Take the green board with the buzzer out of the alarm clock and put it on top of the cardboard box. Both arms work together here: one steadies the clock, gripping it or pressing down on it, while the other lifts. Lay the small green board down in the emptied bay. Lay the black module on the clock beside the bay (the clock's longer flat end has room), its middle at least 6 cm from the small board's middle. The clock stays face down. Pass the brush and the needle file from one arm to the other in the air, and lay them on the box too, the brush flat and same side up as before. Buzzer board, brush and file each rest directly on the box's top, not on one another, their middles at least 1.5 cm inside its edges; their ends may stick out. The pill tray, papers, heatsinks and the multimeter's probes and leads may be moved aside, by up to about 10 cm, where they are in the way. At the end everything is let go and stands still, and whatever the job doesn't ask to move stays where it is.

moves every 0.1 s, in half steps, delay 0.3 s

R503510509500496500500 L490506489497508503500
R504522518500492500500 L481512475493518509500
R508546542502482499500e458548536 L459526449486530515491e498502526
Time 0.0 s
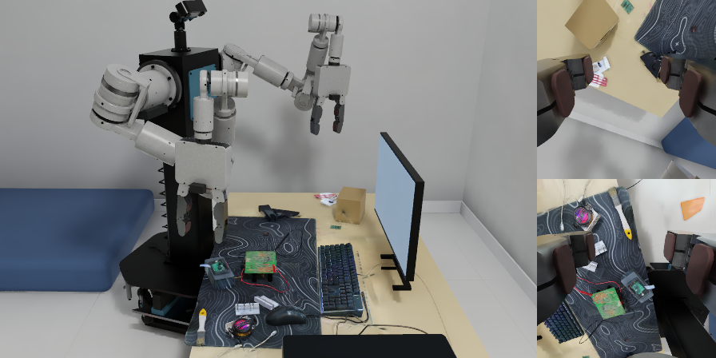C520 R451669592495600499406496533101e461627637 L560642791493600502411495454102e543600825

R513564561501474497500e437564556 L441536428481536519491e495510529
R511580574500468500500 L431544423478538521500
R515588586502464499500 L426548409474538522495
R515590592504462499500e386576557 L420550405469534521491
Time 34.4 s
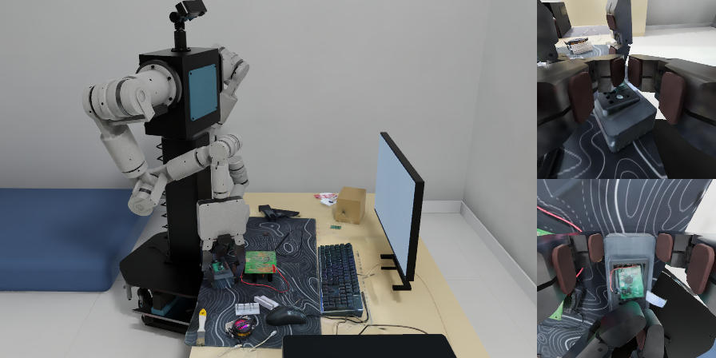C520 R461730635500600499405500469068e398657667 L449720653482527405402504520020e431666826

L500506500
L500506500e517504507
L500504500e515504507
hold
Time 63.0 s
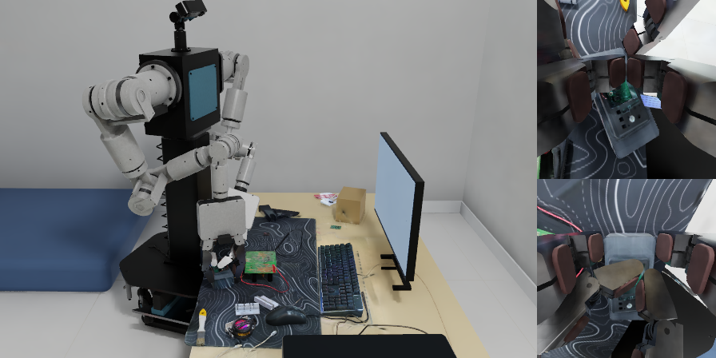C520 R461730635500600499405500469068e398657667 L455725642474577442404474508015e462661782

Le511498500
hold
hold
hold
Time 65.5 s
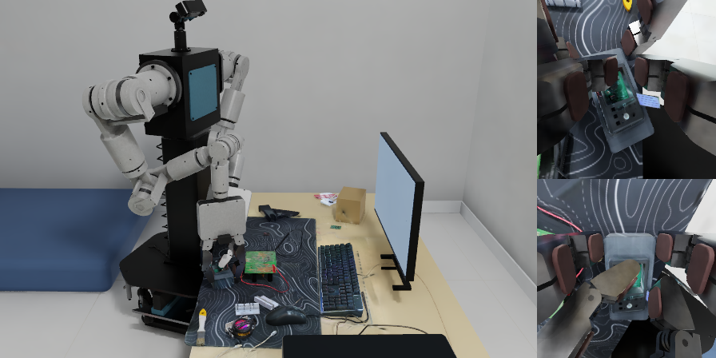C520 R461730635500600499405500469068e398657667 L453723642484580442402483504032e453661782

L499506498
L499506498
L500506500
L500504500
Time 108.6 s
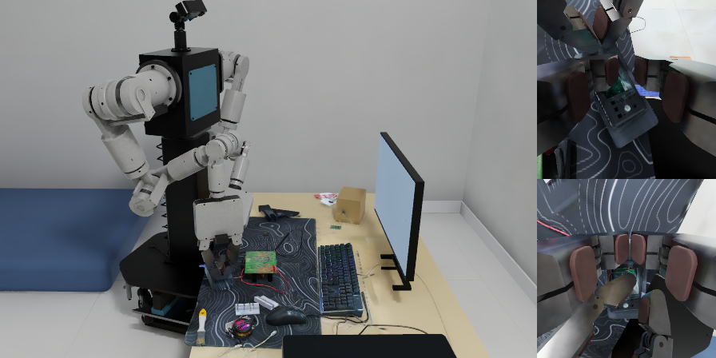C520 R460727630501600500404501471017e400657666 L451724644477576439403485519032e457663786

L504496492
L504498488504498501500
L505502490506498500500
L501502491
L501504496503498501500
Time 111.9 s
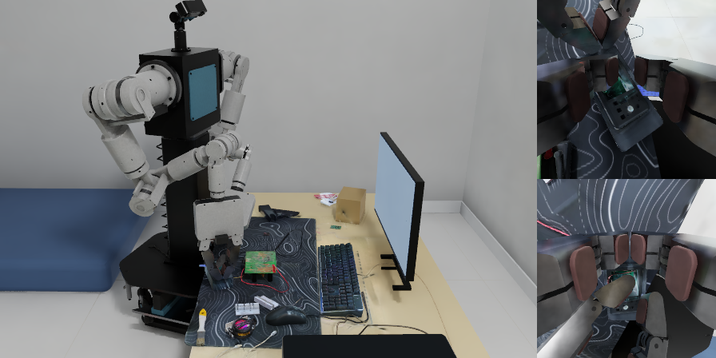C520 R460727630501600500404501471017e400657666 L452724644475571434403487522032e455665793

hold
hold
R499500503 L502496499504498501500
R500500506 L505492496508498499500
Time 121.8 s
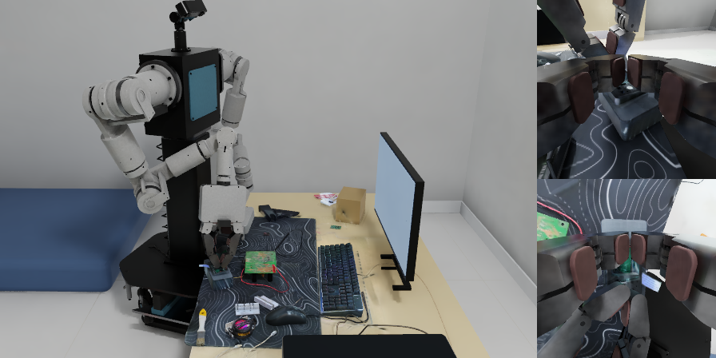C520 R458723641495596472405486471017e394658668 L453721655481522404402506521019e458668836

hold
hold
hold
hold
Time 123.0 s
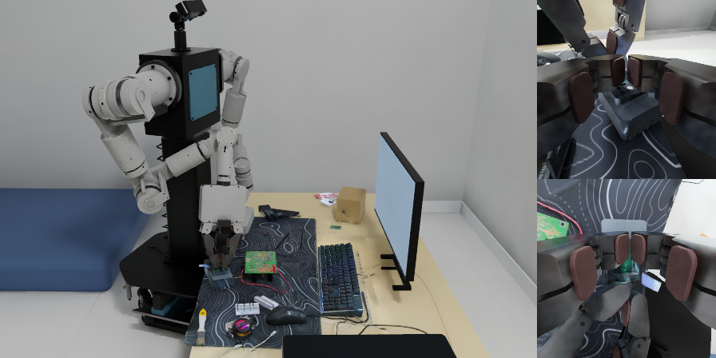C520 R458723641495596472405486471017e394658668 L453721655481522404402506521019e457668836

hold
hold
hold
hold
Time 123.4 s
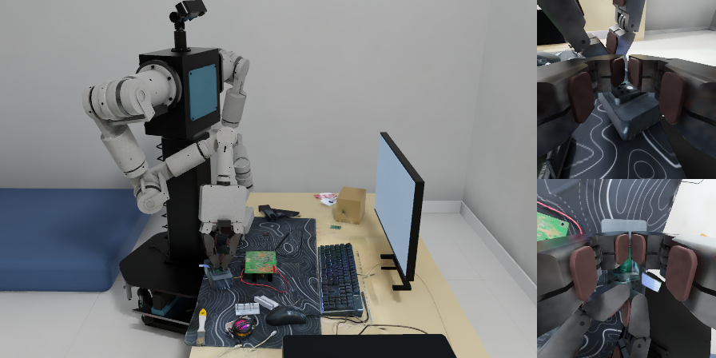C520 R458723641495596472405486471017e394658668 L453721655481522404402506521020e457668836

hold
hold
hold
hold
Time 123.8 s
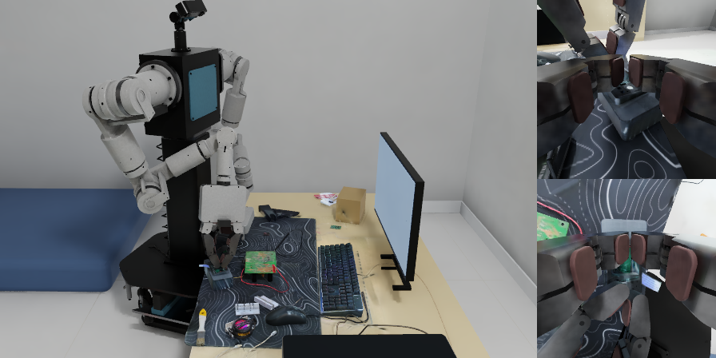C520 R458723641495596472405486471017e394658668 L453721655481522404402506521020e457668836

hold
hold
hold
hold
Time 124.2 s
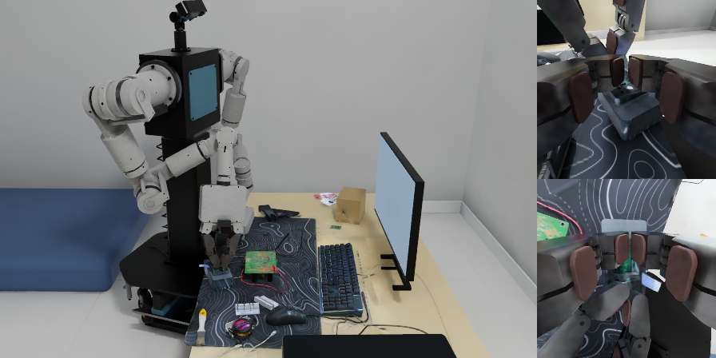C520 R458723641495596472405486471017e394658668 L453721655481522404402506521019e457668836

hold
hold
hold
hold
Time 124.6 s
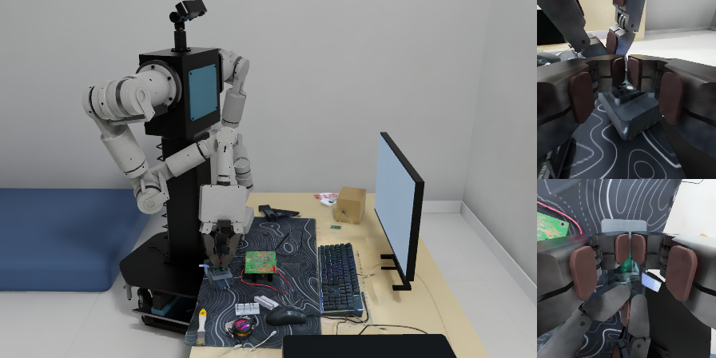C520 R458723641495596472405486471017e394658668 L453721655481522404402506521019e457668836

hold
hold
hold
hold
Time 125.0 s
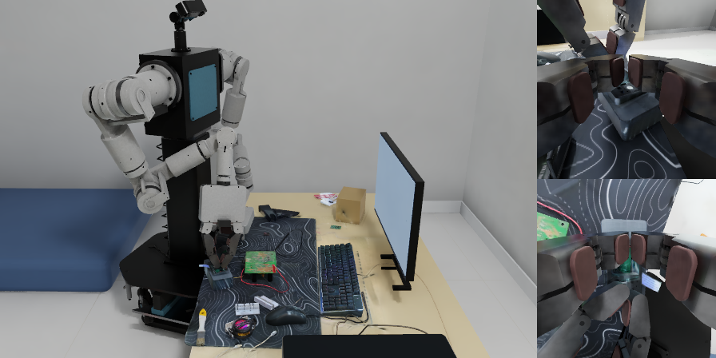C520 R458723641495596472405486471017e394658668 L453721655481522404402506521020e457668836

hold
hold
hold
hold
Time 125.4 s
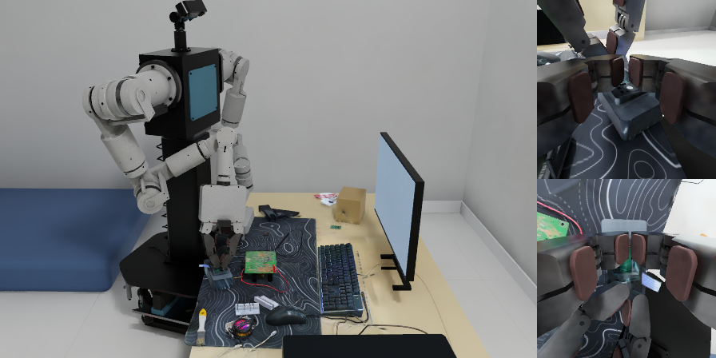C520 R458723641495596472405486471017e394658668 L453721655481522404402506521020e457668836

hold
hold
hold
hold
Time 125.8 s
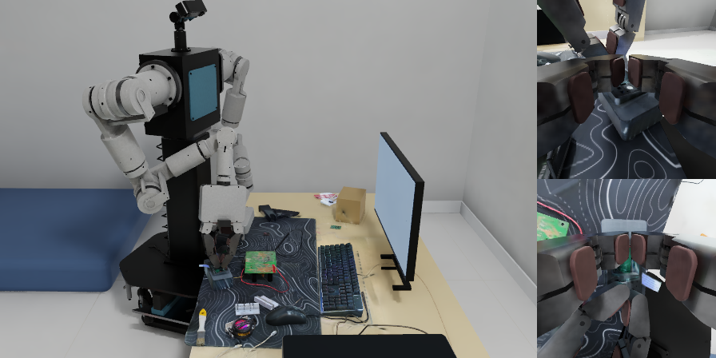C520 R458723641495596472405486471017e394658668 L453721655481522404402506521019e457668836

hold
hold
hold
hold
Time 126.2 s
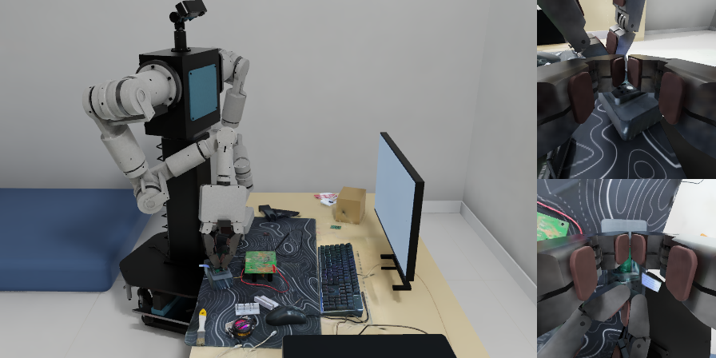C520 R458723641495596472405486471017e394658668 L453721655481522404402506521020e457668836

hold
hold
hold
hold
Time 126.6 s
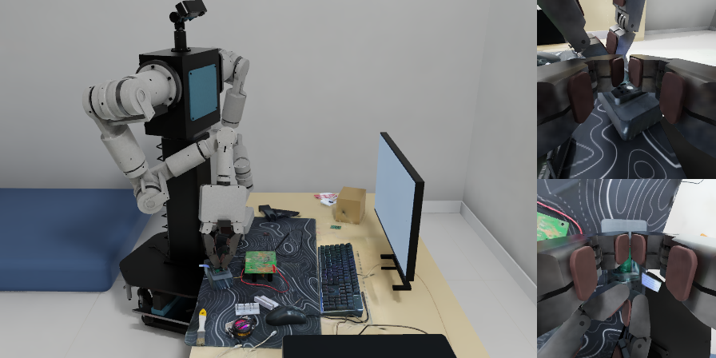C520 R458723641495596472405486471017e394658668 L453721655481522404402506521020e457668836

hold
hold
hold
hold
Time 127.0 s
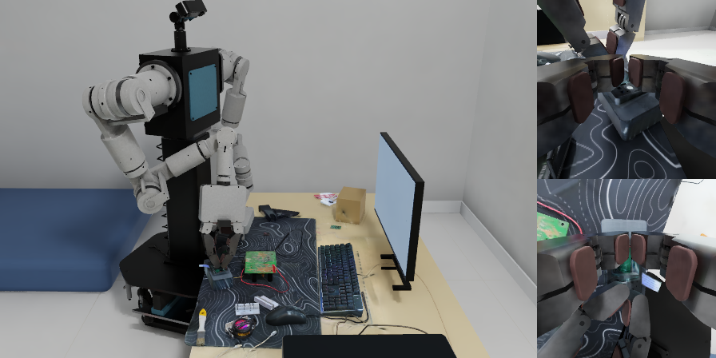C520 R458723641495596472405486471017e394658668 L453721655481522404402506521020e457668836

hold
hold
hold
hold
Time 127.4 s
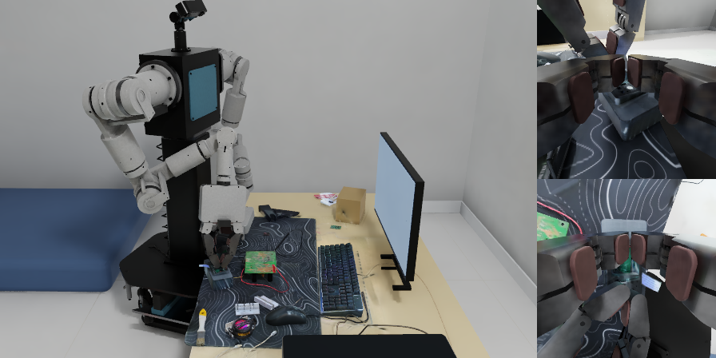C520 R458723641495596472405486471017e394658668 L453721655481522404402506521019e457668836

hold
hold
hold
hold
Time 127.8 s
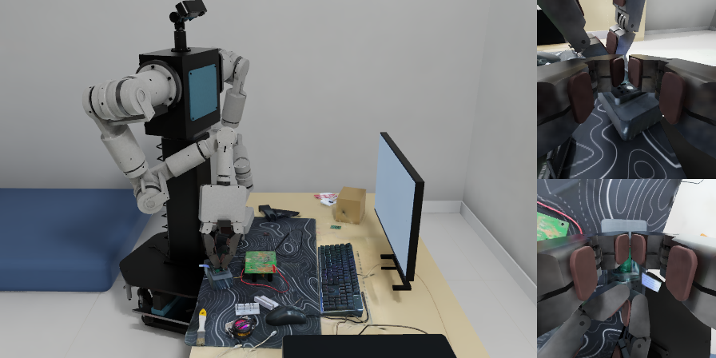C520 R458723641495596472405486471017e394658668 L453721655481522404402506521020e457668836

hold
hold
hold
hold
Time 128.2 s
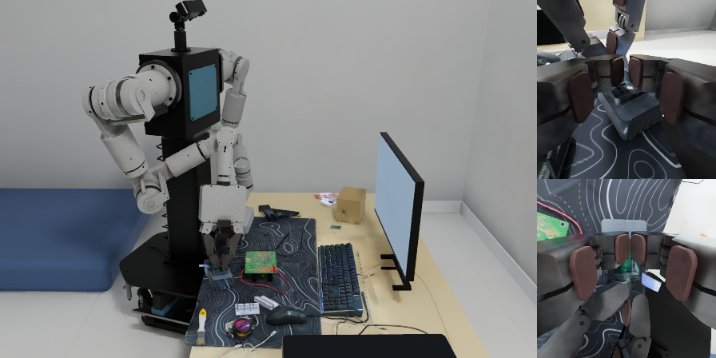C520 R458723641495596472405486471017e394658668 L453721655481522404402506521020e457668836

hold
hold
hold
hold
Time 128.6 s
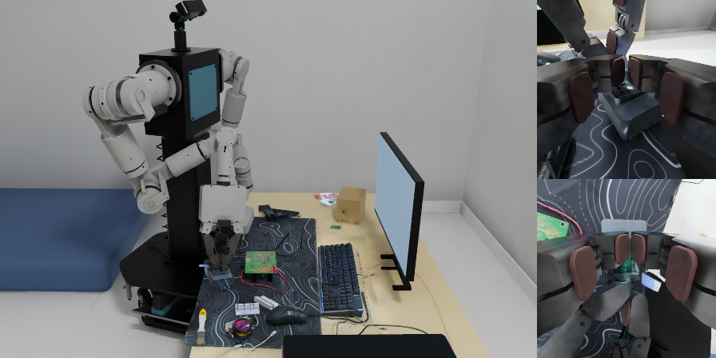C520 R458723641495596472405486471017e394658668 L453721655481522404402506521019e457668836

hold
hold
hold
hold
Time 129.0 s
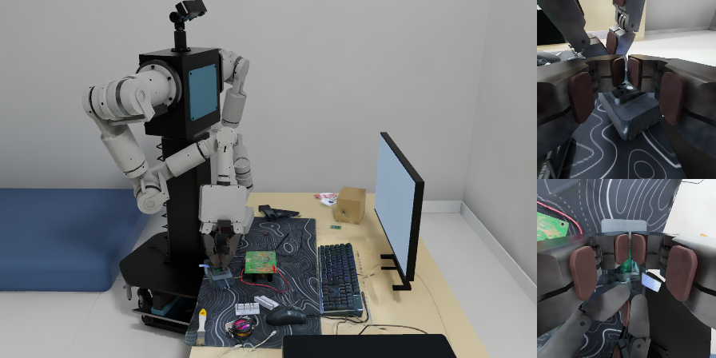C520 R458723641495596472405486471017e394658668 L453721655481522404402506521020e457668836

hold
hold
hold
hold
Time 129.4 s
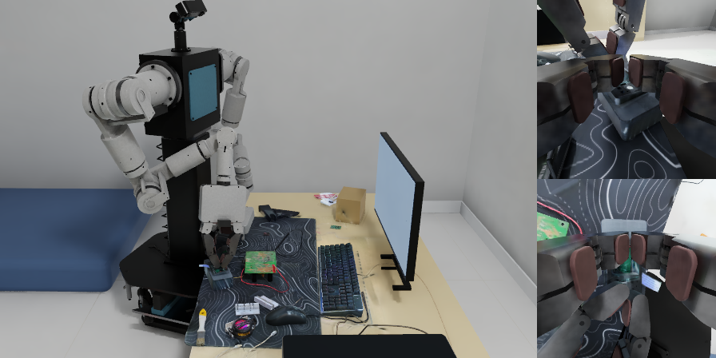C520 R458723641495596472405486471017e394658668 L453721655481522404402506521020e457668836

hold
R499506503
R499512504
R497512503
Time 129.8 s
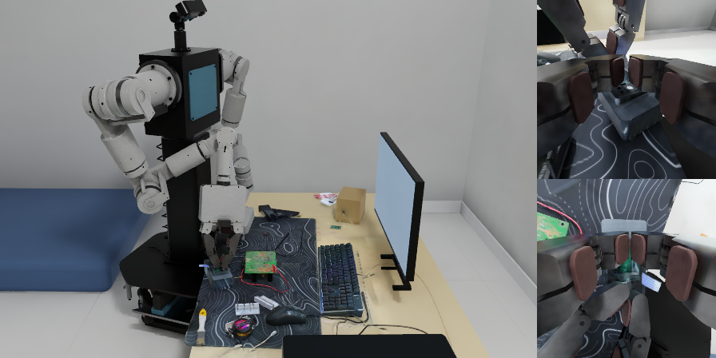C520 R458723641495596472405486471017e394658668 L453721655481522404402506521019e457668836

R498510501e500510481
R500508500e503510480
R501504497
R500502500
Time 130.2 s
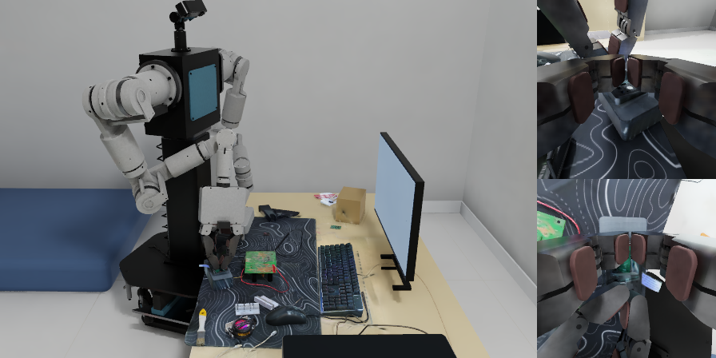C520 R457725641494596472405486471017e393658668 L453721655481522404402506521019e457668836

hold
hold
hold
hold
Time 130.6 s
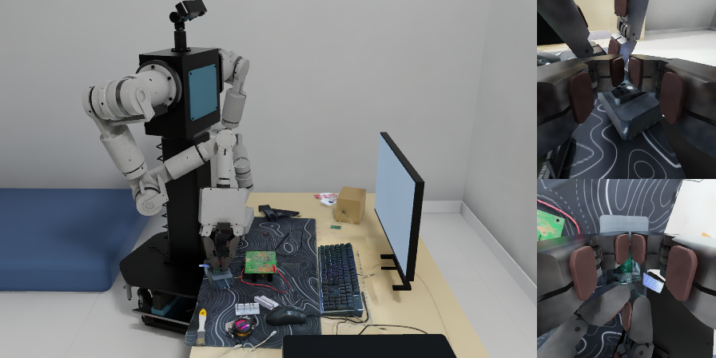C520 R457726641495596472405486471017e393659665 L453721655481522404402506521020e457668836

hold
hold
hold
hold
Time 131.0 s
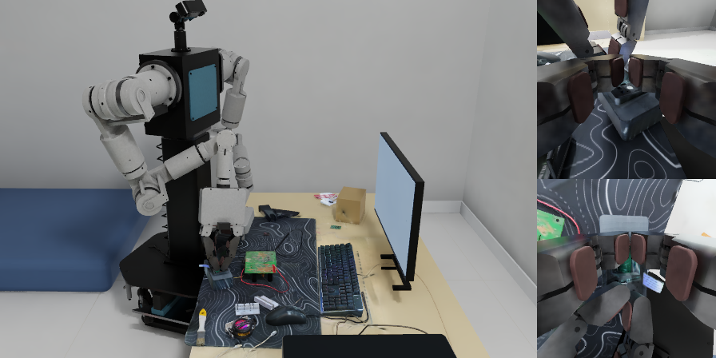C520 R457726641494596472405486471017e393659665 L453721655481522404402506521020e457668836

hold
R500502500
R500504500
hold
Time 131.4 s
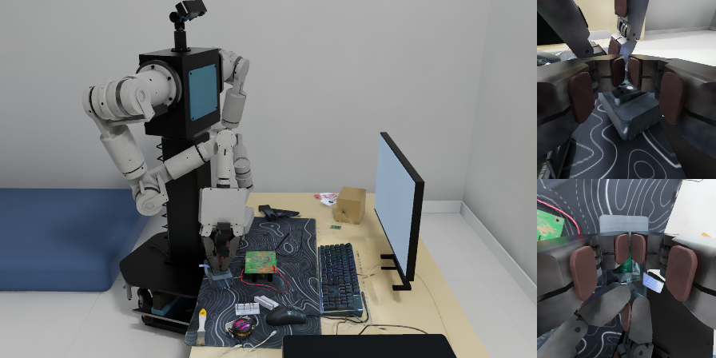C520 R457726641494596472405486471017e393659665 L453721655481522404402506521019e457668836

hold
hold
hold
hold
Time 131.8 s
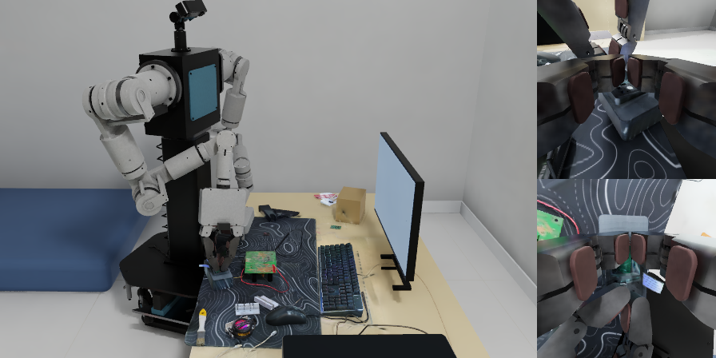C520 R457726641494596472405486471017e393659665 L453721655481522404402506521020e457668836

hold
hold
hold
hold
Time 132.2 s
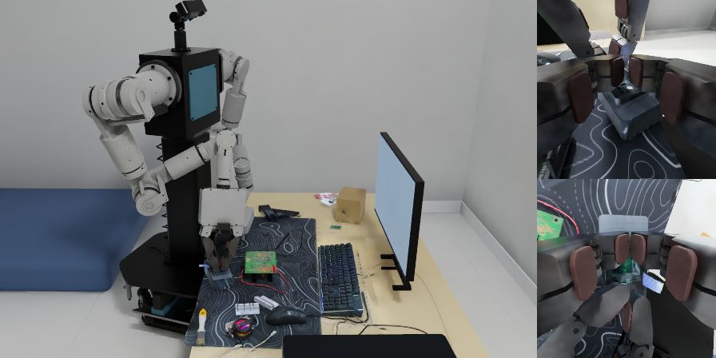C520 R457726641494596472405486471017e393659665 L453721655481522404402506521020e457668836

hold
hold
R500502500
hold
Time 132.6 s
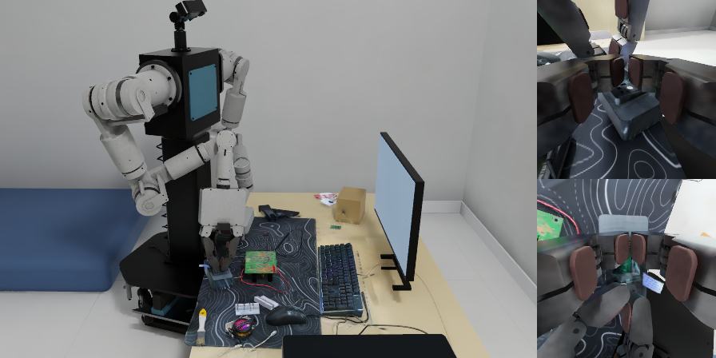C520 R457726641494596472405486471017e393659665 L453721655481522404402506521019e457668836

hold
hold
hold
hold
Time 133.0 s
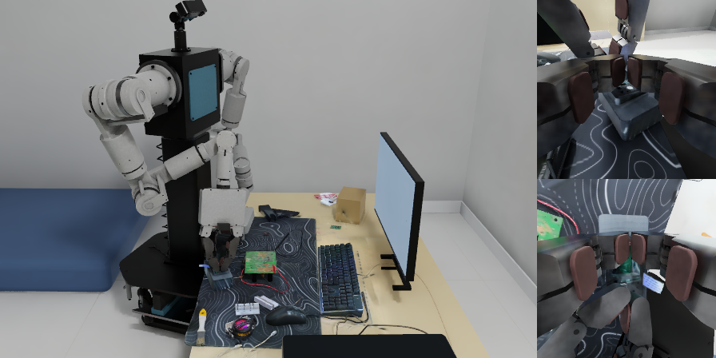C520 R457727641494596472405486471017e393659665 L453721655481522404402506521019e457668836

hold
hold
hold
hold
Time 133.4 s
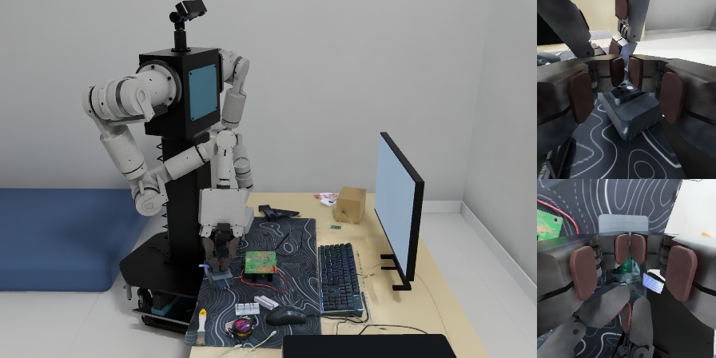C520 R457727641494596472405486471017e393659665 L453721655481522404402506521020e457668836

hold
R500502500
hold
hold
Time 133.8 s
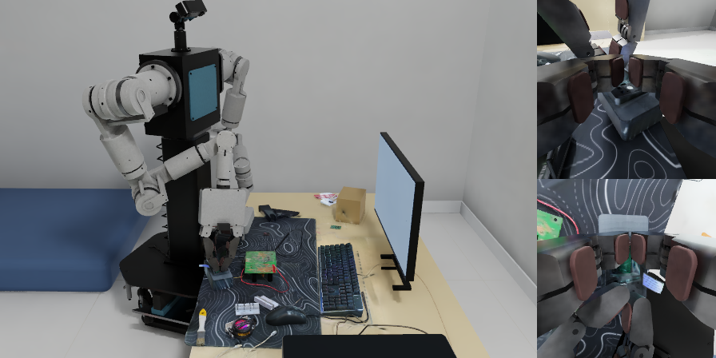C520 R457727641494596472405486471017e393660665 L453721655481522404402506521020e457668836

hold
hold
hold
hold
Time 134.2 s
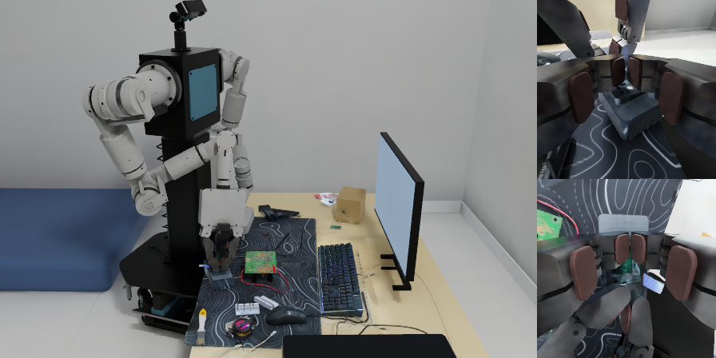C520 R457727641494596472405486471017e393660665 L453721655481522404402506521019e457668836

hold
hold
hold
hold
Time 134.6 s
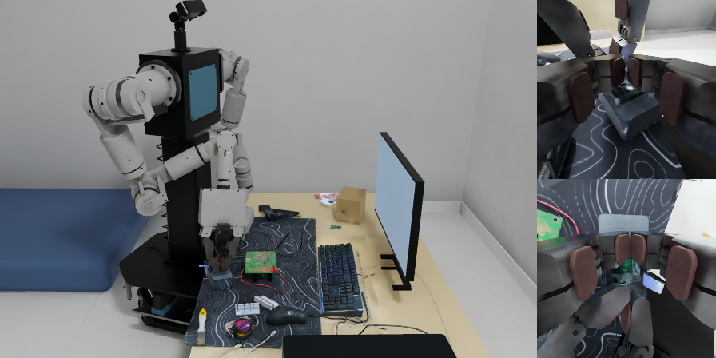C520 R457727641494596472405486471017e393660665 L453721655481522404402506521020e457668836

hold
hold
hold
hold
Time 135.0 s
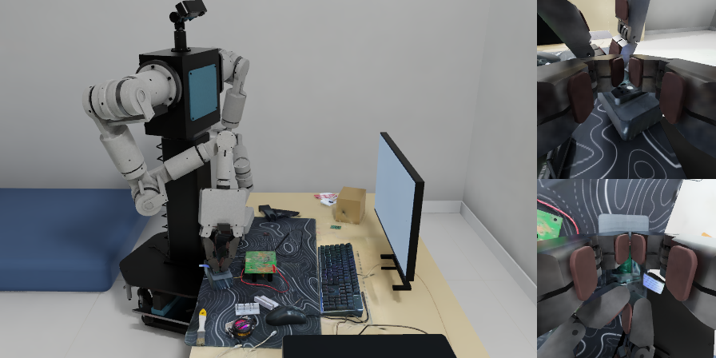C520 R457727641494596472405486471017e393660665 L453721655481522404402506521020e457668836

hold
hold
hold
hold
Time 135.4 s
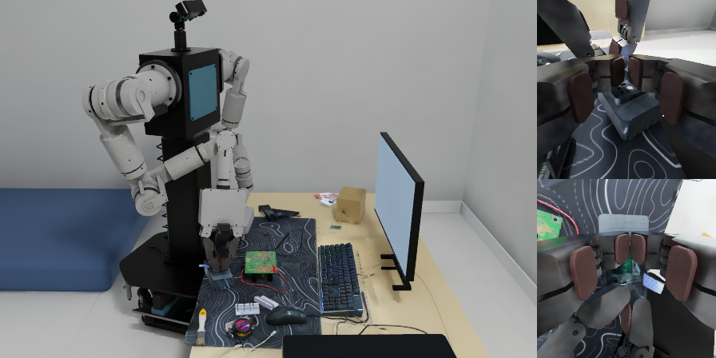C520 R457727641494596472405486471017e393660665 L453721655481522404402506521019e457668836

hold
hold
hold
hold
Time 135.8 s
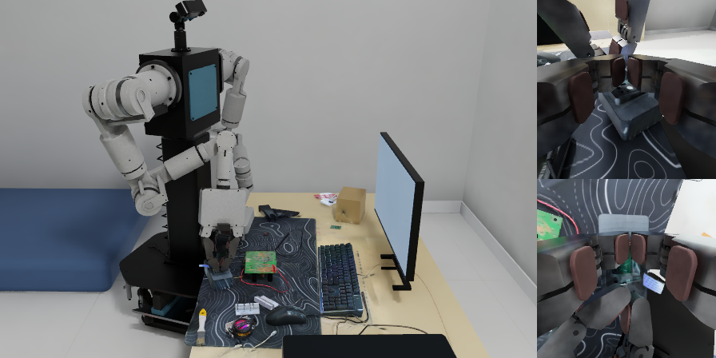C520 R457727641494596472405486471017e393660665 L453721655481522404402506521020e457668836

hold
hold
hold
hold
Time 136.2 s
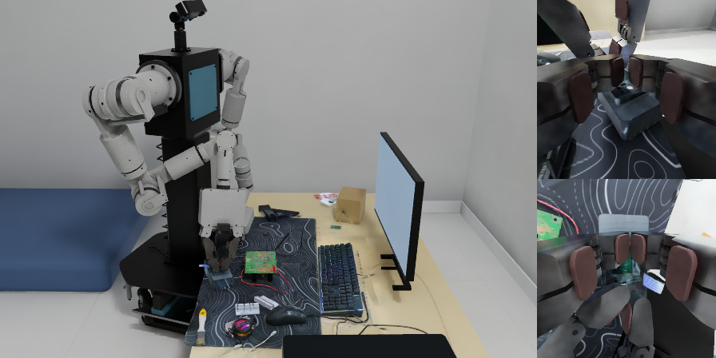C520 R457727641494596472405486471017e393660665 L453721655481522404402506521020e457668836

hold
hold
hold
hold
